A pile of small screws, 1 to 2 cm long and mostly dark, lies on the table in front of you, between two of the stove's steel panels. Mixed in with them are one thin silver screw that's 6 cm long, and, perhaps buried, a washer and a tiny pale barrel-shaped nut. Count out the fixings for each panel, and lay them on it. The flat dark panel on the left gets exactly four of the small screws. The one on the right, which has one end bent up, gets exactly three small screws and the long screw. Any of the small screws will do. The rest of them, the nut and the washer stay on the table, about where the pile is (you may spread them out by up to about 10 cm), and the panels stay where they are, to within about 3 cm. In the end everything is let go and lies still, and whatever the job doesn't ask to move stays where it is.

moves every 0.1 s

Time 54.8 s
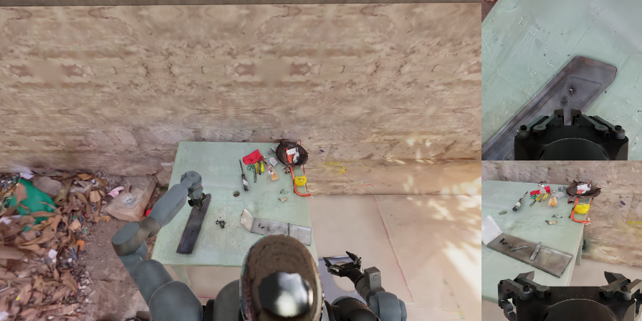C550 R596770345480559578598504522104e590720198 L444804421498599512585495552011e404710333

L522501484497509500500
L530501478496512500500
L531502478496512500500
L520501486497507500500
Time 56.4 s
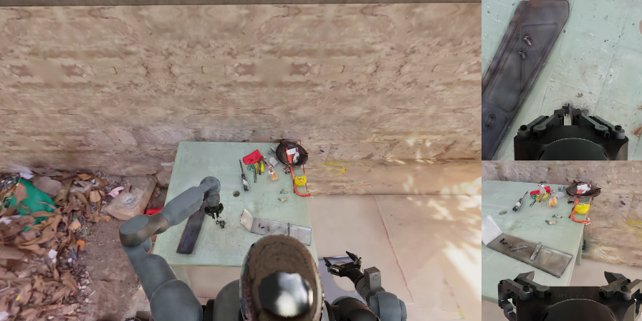C550 R596770345480559578598504522104e590720198 L466806405500600501597500525011e408706339

L506500497499502500500
L503500499e502494504
Le501494503
L498499502
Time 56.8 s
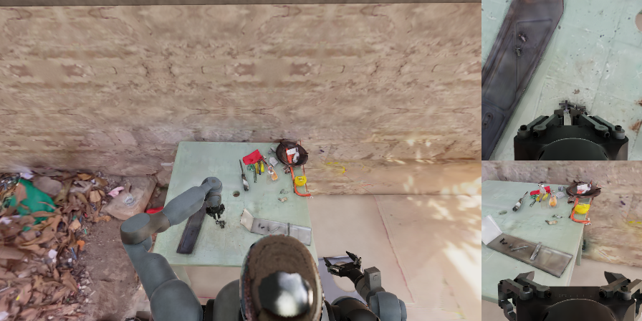C550 R596770345480559578598504522104e590720198 L467806404500600500597500523011e409705340

hold
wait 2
L499502506
L498505510
L498511508
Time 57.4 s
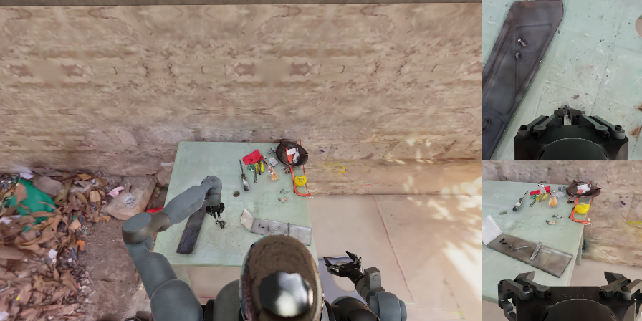C550 R596770345480559578598504522104e590720198 L467807407500600500597500524011e410706340

L498515502
L499515497
L499512497
L500508499
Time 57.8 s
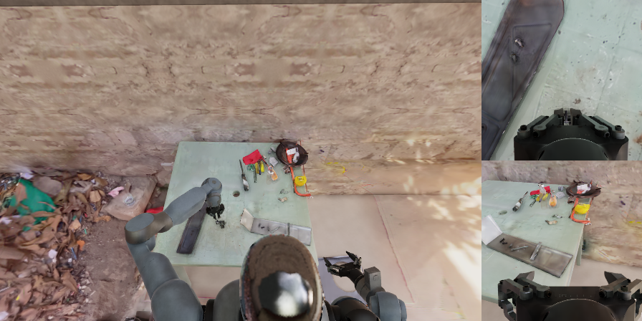C550 R596770345480559578598504522104e590720198 L467811407500600501597500524011e411707341

L500507499
L500504498500501500489
L500502498500501500489e500496502
L500502498500501500495e500496502
